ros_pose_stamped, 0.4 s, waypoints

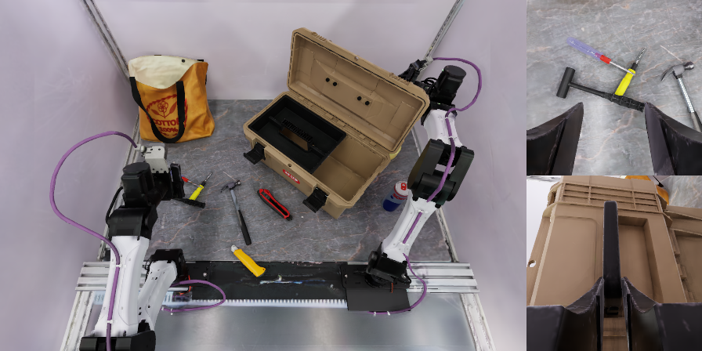R 515 -318 295, 53 85 -1, 7 -6 -100, 17. L 229 309 212, 84 1 -55, 1 -100 0, 61. Camera -166 9 954, 49 3 -87, 1 -100 -3
right_pose: {position: {x: 0.5151, y: -0.3179, z: 0.2947}, orientation: {x: -0.693, y: 0.165, z: -0.224, w: 0.665}}
right_gripper: {position: 0.0173}
left_pose: {position: {x: 0.2286, y: 0.3091, z: 0.2121}, orientation: {x: -0.880, y: -0.006, z: -0.476, w: 0.002}}
left_gripper: {position: 0.0607}

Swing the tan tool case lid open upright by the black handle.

right_pose: {position: {x: 0.5162, y: -0.3202, z: 0.2899}, orientation: {x: -0.693, y: 0.166, z: -0.226, w: 0.664}}
right_gripper: {position: 0.0039}
left_pose: {position: {x: 0.2286, y: 0.3092, z: 0.2123}, orientation: {x: -0.879, y: -0.006, z: -0.477, w: 0.002}}
left_gripper: {position: 0.0599}
